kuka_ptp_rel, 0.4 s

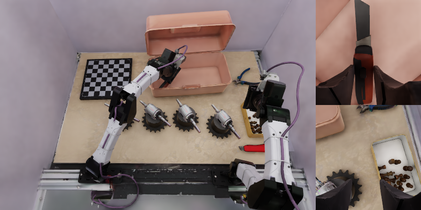R joints -13 58 56 -39 0 0, 282 -367 201, 72 -16 -68, -22 -98 0, 44. L joints -32 147 135 -42 1 8, 518 -15 50, 48 -32 -81, -63 -77 -6, 31. Camera -145 12 977, 47 3 -88, 2 -100 -3

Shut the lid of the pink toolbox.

R: GRIP(44.4)
L: PTP_REL {A1 -0.03, A2 0.02, A3 0.04, A4 -0.11, A5 -0.02, A6 -0.02}
L: GRIP(0.0)
